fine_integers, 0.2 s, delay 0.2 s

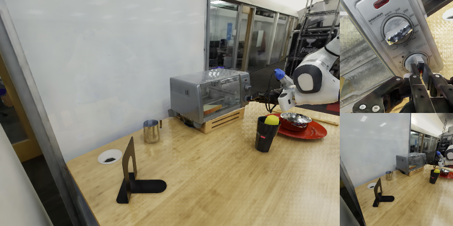R 679 -289 117, 94 -7 -34, -23 -86 -46, 12. Camera 306 563 419, 71 -57 -41, -63 -77 -3
67938,-28855,11680,-22824,6864,-16300,1244

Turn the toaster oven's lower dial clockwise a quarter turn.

68036,-29053,11638,-22584,7138,-16003,3245
